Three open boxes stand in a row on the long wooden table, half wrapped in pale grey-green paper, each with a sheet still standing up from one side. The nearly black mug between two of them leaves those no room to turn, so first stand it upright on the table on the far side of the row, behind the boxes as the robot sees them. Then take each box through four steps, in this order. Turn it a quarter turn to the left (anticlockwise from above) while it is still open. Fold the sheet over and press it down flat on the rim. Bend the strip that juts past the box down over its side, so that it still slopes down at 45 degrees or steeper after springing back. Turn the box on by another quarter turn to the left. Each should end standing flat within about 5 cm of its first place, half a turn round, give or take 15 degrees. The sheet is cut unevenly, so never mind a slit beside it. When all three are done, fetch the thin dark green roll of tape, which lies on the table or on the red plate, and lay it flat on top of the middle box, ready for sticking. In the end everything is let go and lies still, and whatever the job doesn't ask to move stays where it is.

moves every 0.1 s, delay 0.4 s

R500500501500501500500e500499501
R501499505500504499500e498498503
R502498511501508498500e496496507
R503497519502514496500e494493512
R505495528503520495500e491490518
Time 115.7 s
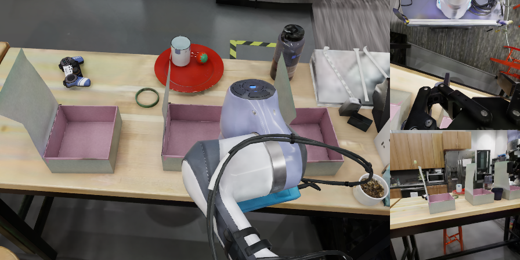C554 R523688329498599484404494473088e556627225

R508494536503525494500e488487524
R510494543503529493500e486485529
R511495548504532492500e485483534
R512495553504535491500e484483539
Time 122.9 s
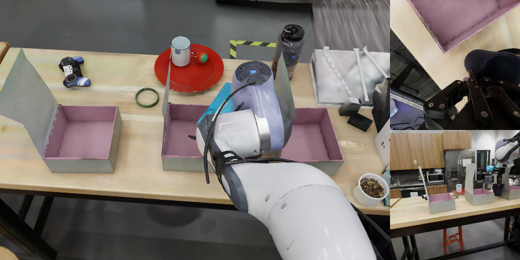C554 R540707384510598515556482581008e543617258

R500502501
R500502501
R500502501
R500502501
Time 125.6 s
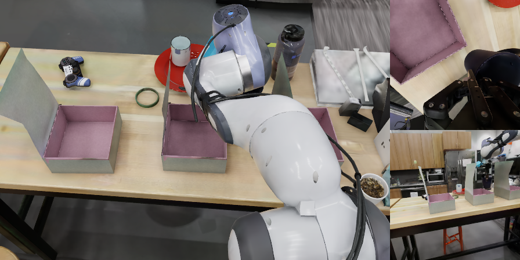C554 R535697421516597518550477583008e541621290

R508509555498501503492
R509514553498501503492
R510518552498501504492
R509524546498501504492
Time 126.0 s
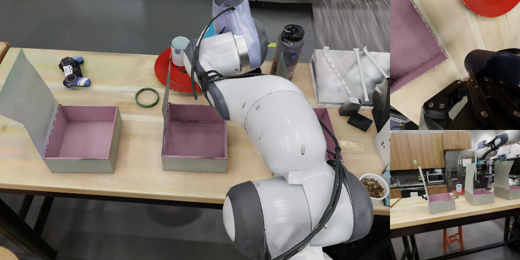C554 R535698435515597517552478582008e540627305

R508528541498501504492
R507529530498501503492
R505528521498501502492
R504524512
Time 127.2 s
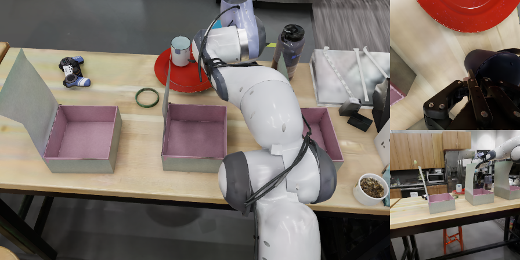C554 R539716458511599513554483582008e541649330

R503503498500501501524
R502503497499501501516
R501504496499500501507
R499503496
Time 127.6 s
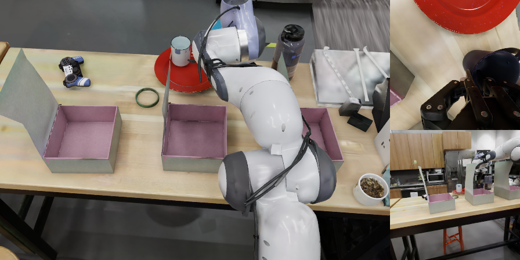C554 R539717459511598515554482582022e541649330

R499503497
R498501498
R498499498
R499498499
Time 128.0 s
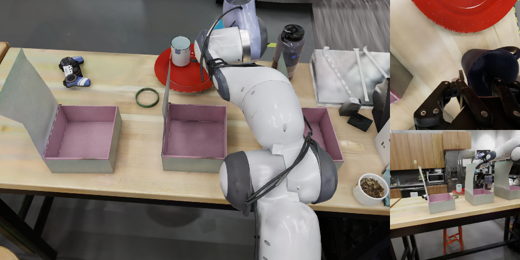C554 R540717459510598515555482582042e542649330

R499498499
hold
R498487498
R498475496
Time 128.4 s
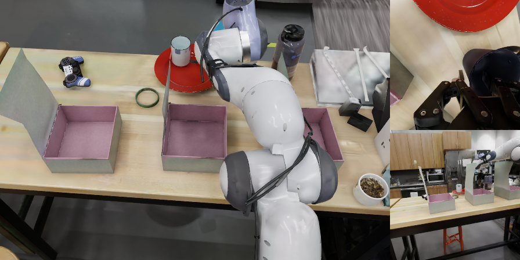C554 R540718459510599514555483582042e542649330

R497464494
R497457492
R497468494
R498482497
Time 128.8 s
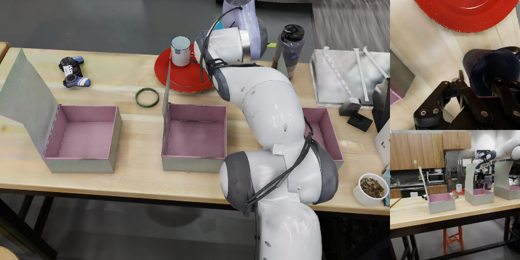C554 R539716459510598515555482582042e542648329

R499495500
hold
R500502503
R500502504
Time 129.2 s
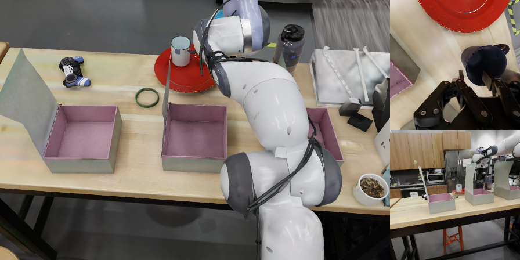C554 R539706457509598516554482582042e541645327

R500501504
R500500503
R500499502
hold
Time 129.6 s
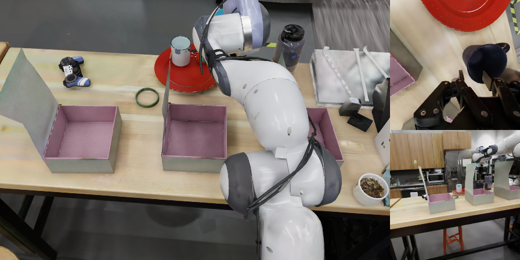C554 R538704456509599514554483582042e541645327

hold
hold
R502500499
R502500499
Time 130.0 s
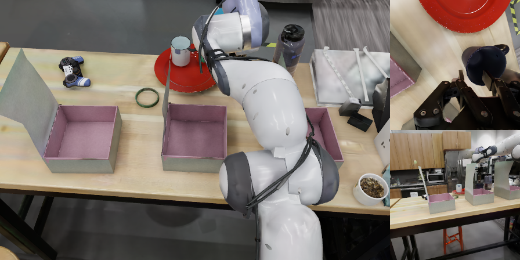C554 R538705457509599514554483582042e541647328

hold
hold
hold
hold
R513495497499497503500
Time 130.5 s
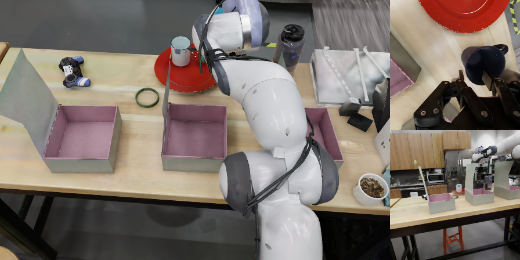C554 R538704457509599514554483582042e541647328

R526490496499494506500
R538484494499492509500
R545480492499492511500
R544478490500491512500
R540478489501490512500
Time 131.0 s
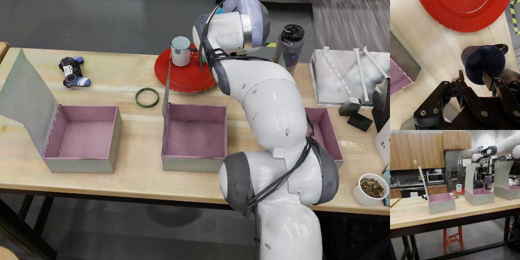C554 R539704457509599514553484583042e542647328

R536479487501490512500
R534479485501490512500
R533480482501489511500
R533480480501489510500
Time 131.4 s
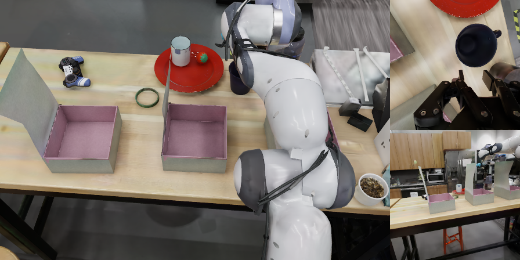C554 R554700456498599513547489587042e549646327

R533482477501488510500
R532484475501488509500
R532489472500487508500
R531492469500486508500
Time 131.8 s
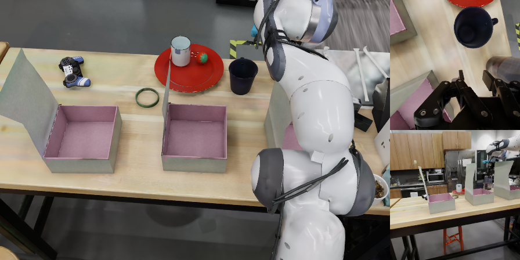C554 R565695452488598513540493591042e556645326

R528498467499486507500
R527502465499485507500
R516502474499490505500
R512507474499490505500
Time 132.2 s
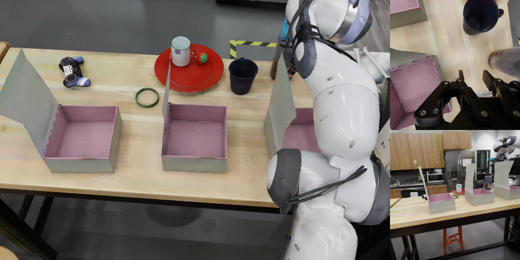C554 R578691444477597511527495596042e563644323

R507510475499490504500
R507511475499491504500
R504508479499494503500
R501508481499495503500
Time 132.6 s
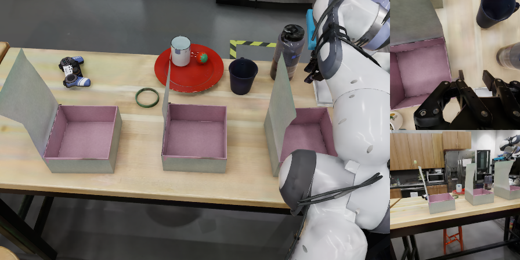C554 R588692436470595507514497599042e568643320

R498508483499495503500
R497508485499495503500
R497508486499496502500
R498507487499496502500
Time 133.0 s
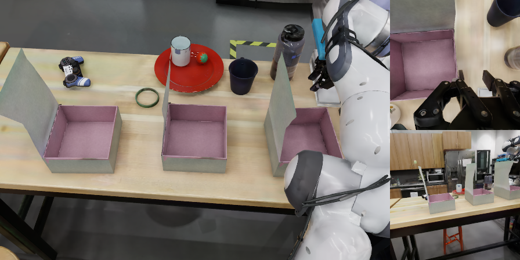C554 R591696432467594503505499600042e570643319

R498506487499497502500
R499506487499497502500
R499505488500497502500
R498503489
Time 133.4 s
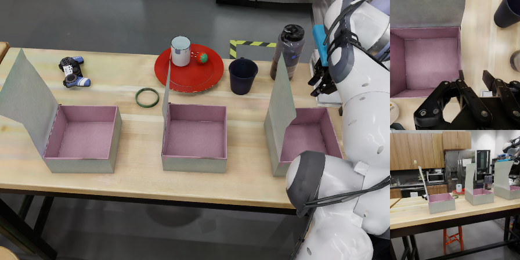C554 R591699429466594501500499600042e570642318

R497500491
R497498493
R497497494
R497497494
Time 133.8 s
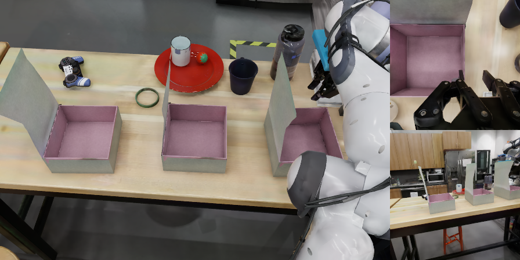C554 R592701427465594499496500600042e571642318

R497498494
R498499495
R500499497
hold
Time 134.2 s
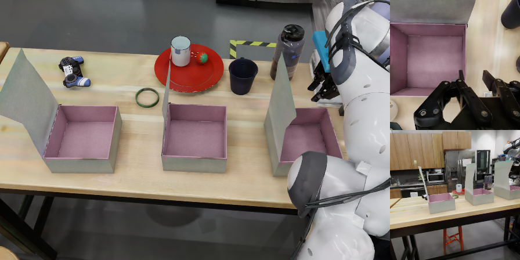C554 R592702427464593498495500600042e571642318

hold
R501502502
R501501502
R501501502
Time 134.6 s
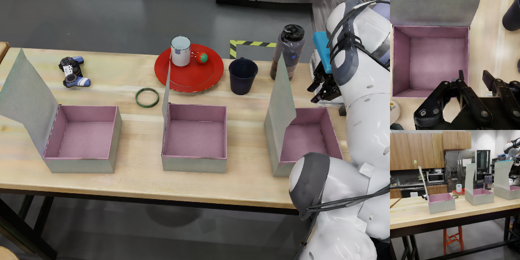C554 R591701425463593498496500600042e571640316

hold
hold
hold
R495513501
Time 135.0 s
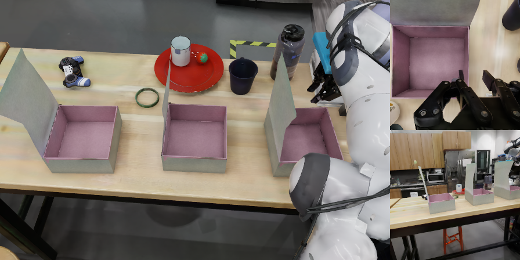C554 R591701425463593499496500600042e570640315

R489527500
R484537499
R481541497
R482536495
R484529494
R487522494
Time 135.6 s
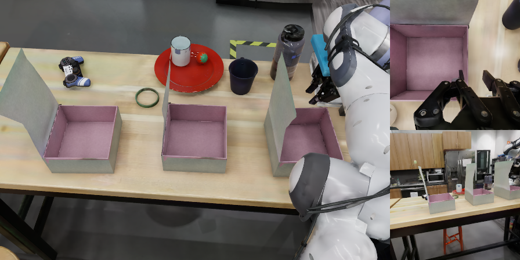C554 R590705426464593499496499600042e570640315

R489518494
R492510495500499500460
R494503496500499500460
R496497498501500500460
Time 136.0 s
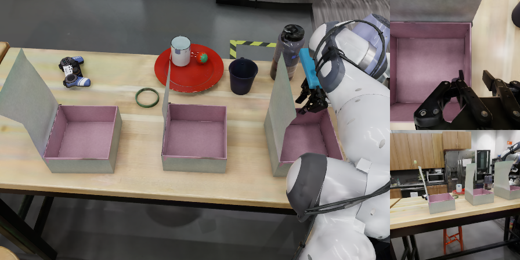C554 R586716426464593499497500600042e569639315

R497495499501500500470
R497494499501500500479
R497494498500500500489
R498492498
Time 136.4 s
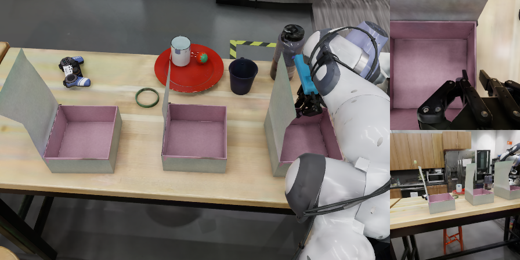C554 R584721425464593498496501600030e568639315

R498490499
R487487501500491501500
R477486503500483501496
R469488503499477501496
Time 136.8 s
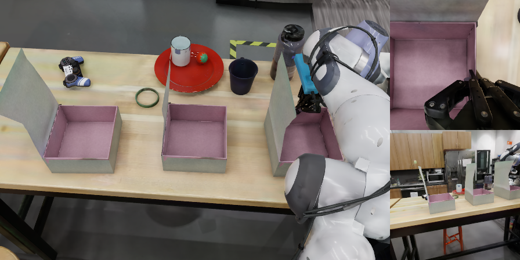C554 R584720425464593498496500600004e568638314

R468491505499474500496
R471496505499472499496
R474499504499471499496
R477501502498471499496
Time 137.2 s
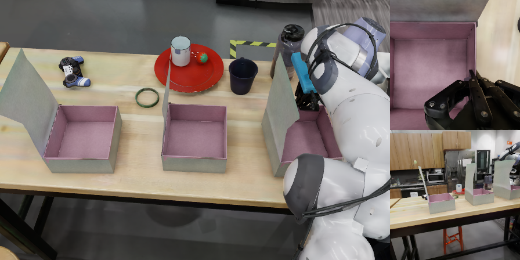C554 R580718425464593496488499599004e567638315

R478501501498472500496
R480500499498472500496
R481499497499472500496
R483498495499472499496
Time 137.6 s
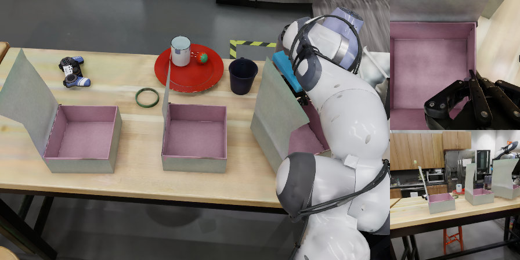C554 R569716425466593487461499592004e565640318

R484498493499472499496
R486498490498472499496
R487498489498471499496
R490498487498471499496
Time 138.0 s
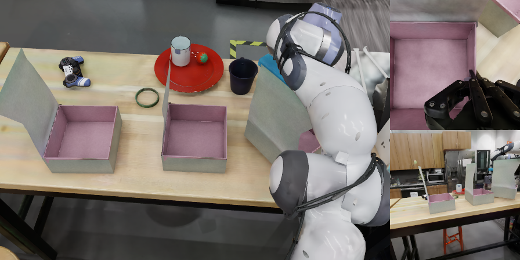C554 R561717424471593478437498578004e562642321

R491498486499472499496
R494498483499472499496
R495497480499472498496
R498496475498472497496
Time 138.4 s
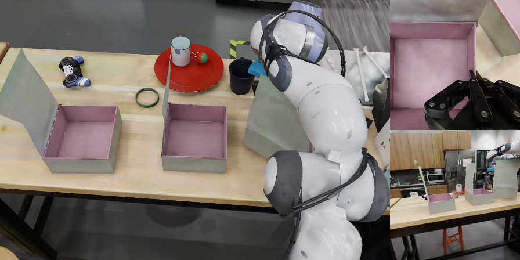C554 R555717421479593471417498556004e560642322

R500494473498473497496
R502494477498480497496
R505495479499482497496
R507496481499484497496
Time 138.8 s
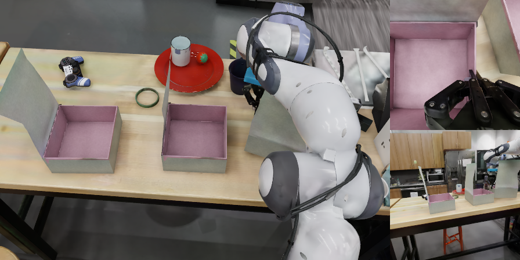C554 R551718418486593467405497531004e558641322

R507498483499485497496
R507498485500486498496
R506501490501490498496
R507503494501494498496
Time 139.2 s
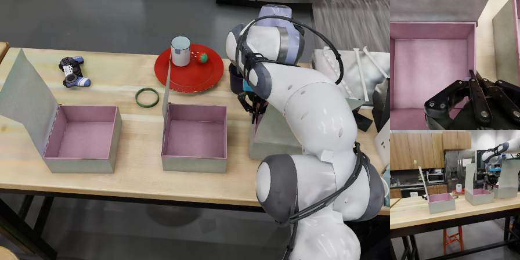C554 R549718413494593464401498510004e556638319

R507504496501497498496
R508502498501498498496
R508501498
R508500499
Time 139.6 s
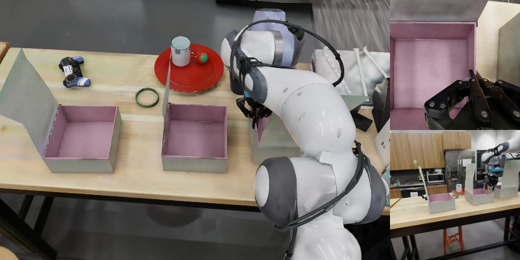C554 R549719409499593463400498498004e555636317

R508499499
R508499500
R508499500
R506498500
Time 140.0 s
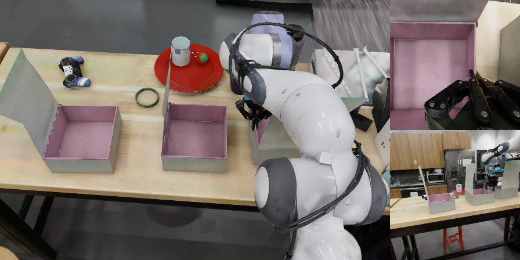C554 R549720408499593463400498497004e554635316

R504498500
R502497500
R500498500
hold
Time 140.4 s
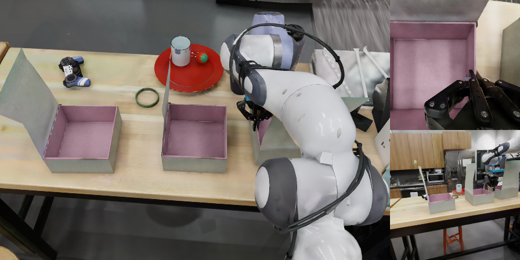C554 R550720408500593463400499497004e554635316

hold
hold
hold
R500500500500500500520
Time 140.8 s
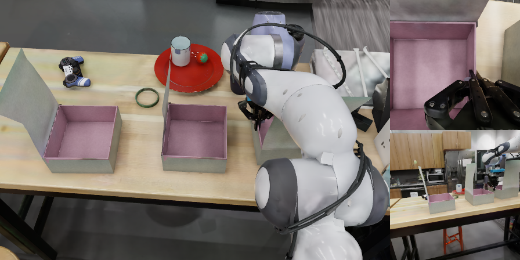C554 R551720408501593464400499496004e554635315

R500500500500500500520
R500500501500500500519
R499501500500500500510
R499501500
hold
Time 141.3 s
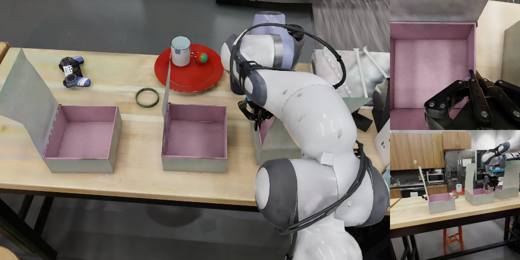C554 R551719408501593464400499496005e554635315

hold
hold
hold
hold
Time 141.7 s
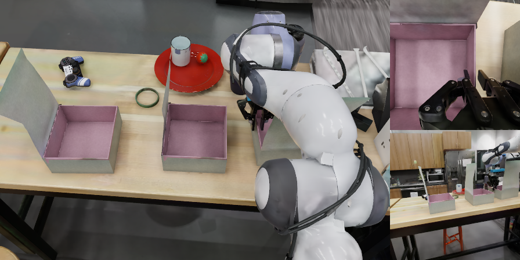C554 R551719408501593464400500496024e554635315

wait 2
R501479501501503499500
R501457500501505498500
R501440499503513495475
R501430497504520493475
R501430495505524493478
R500434493505526494488
R502437491504528494500
R502439490504528495500
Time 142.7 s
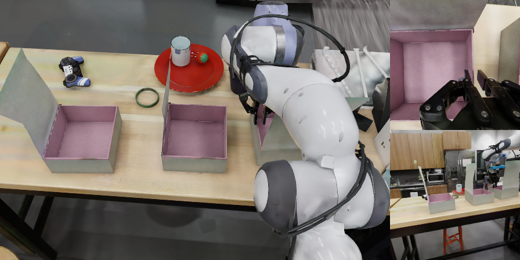C554 R552710409502594467400503501017e553633313

R503439489504528496500
R504438488504528496500
R506437484504529497500
R507437482504529497500
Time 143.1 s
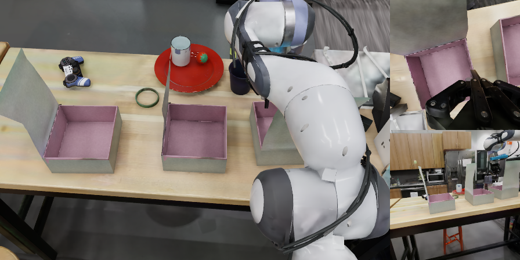C554 R554692408504596473403510522000e551629308

R509440476505529498500
R511443473505528498500
R513451466504528499500
R515457460504528499500
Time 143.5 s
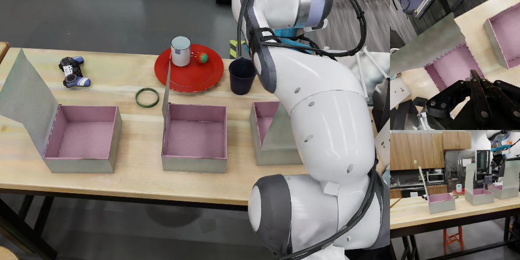C554 R557671404504598479415514551000e550626303

R517470456504527500500
R517481453504526500500
R512492459502521501500
R511504460503521501500
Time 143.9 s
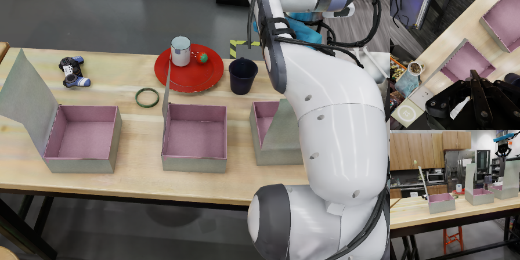C554 R562653397503599486433513573000e549623296

R511512460504521501500
R508515467503518501500
R508522466503519501500
R507528467504520501500
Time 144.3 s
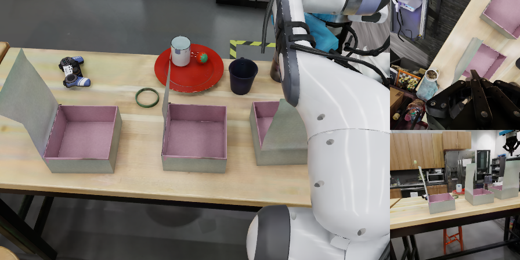C554 R568645386503599490450510586000e547619286

R506537471505522501500
R506543474505522502500
R502544490505520502500
R498542505504517502500
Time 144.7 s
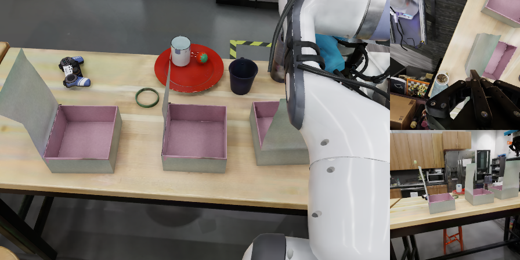C554 R574648376502600493469507595000e543617272

R494531524503512502500
R493521537502508502500
R492511536501505502500
R491509542500503502500
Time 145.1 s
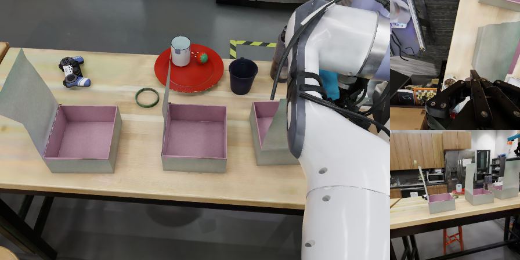C554 R578659370501600498487502599000e539616263

R491507549499502502500
R492506554
R493512557
R496517557
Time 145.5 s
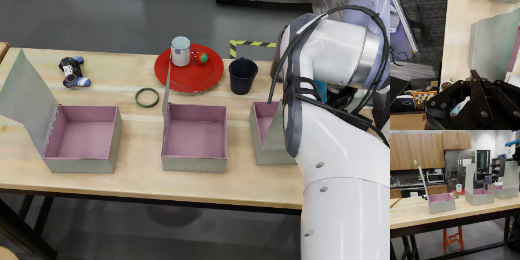C554 R578666377502600501494499600000e539616265

R497520555
R497524553
R497526551
R496527549
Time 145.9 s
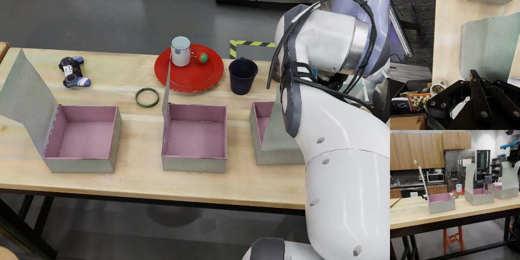C554 R576669389501600501494499600000e543617274

R496530546
R496533544
R496534542
R497537538
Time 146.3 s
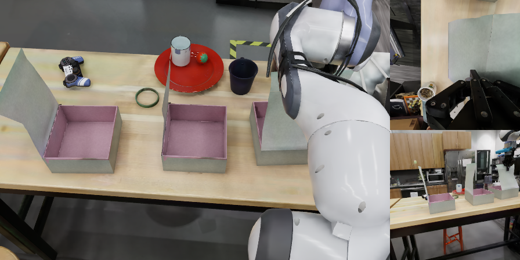C554 R576675400501600501494499600000e547619283

R497540536
R496541533
R496542530
R496541527
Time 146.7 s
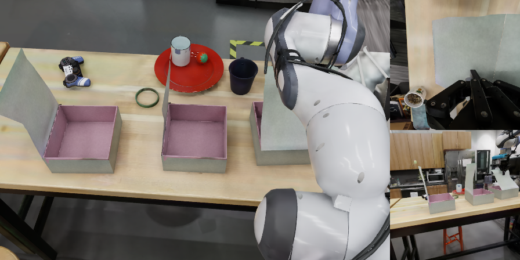C554 R576687412501600500494500600000e551622294

R496538523
R496532519
R496527515
R497522511
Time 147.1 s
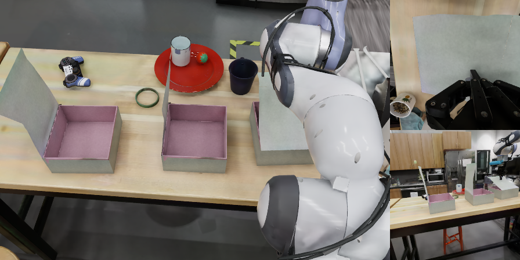C554 R576699419501600500494500600000e553625301

R497519508
R497517506
R496516505
R496515505
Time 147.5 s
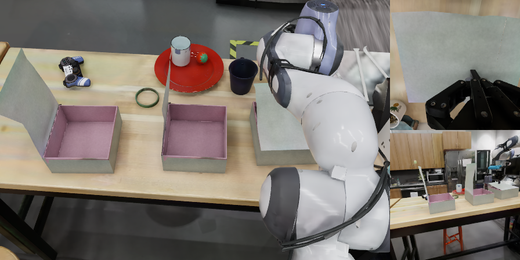C554 R575708424500600500494500600000e555628305

R496514504
R496514504
R497513504
R497512504
